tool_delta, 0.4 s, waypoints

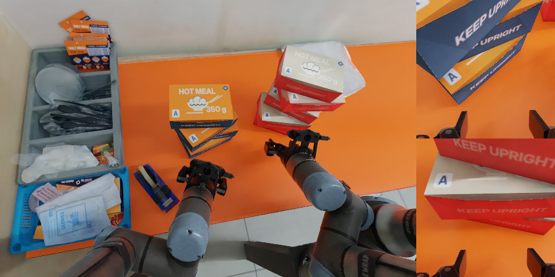R 310 692 280, 5 74 67, 100 0 -8, 69. L 52 690 178, 16 76 63, 96 2 -28, 69. Camera 770, 8 92 38, 100 -9 0

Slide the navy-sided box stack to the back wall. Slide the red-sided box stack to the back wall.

R501518520500503500501 L515513531530505466501
